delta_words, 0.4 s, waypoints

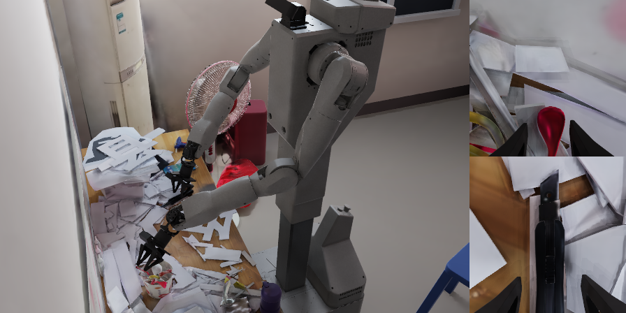R -266 1373 1699, -33 89 -33, -71 0 71, 51. L -339 1285 1167, -56 50 -66, -76 0 65, 36. Base. Head 0 60. Camera 1411, 0 56 83, 100 0 0

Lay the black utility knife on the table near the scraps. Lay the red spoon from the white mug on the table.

R left 1 down 11 near 1 tipaway 0 open 1 L left 7 down 6 near 5 tipaway 0 close 1 B500500500
